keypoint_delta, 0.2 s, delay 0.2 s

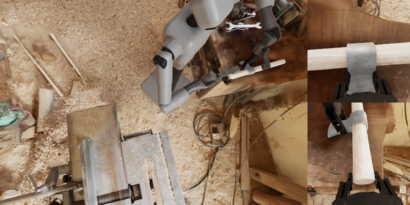R 556 1026 428, 81 53 24, 28 0 -96, 42. L 703 1028 519, 7 97 -23, -96 0 -30, 49. Camera 1079, 0 97 22, 100 0 0

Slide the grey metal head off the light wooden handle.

R494500498513500461489500542 L507500503532499509469499490
